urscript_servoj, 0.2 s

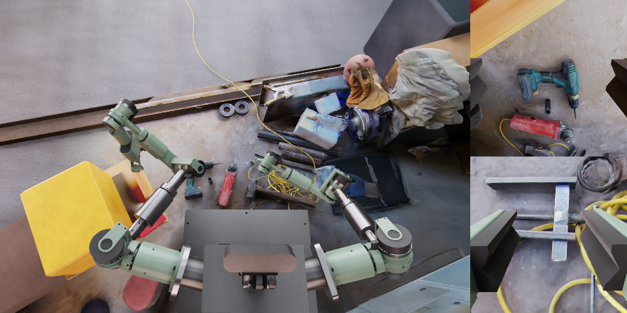R joints 144 -92 -138 -66 17 90 81, 514 -118 88, 43 -12 -89, -36 -93 -5, 43. L joints 10 108 -134 -102 81 141 -31, 405 465 409, 0 3 -100, 100 2 0, 75. Camera 2 56 1491, 36 0 -93, 1 -100 1
servoj([2.5180, -1.6045, -2.4044, -1.1455, 0.2960, 1.5651, 1.4148]) # right
rq_move(109) # right
servoj([0.1747, 1.8869, -2.3459, -1.7800, 1.4203, 2.4691, -0.5353]) # left
rq_move(0) # left

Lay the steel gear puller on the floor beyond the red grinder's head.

servoj([2.5261, -1.6184, -2.4085, -1.1231, 0.2731, 1.5885, 1.4697]) # right
rq_move(106) # right
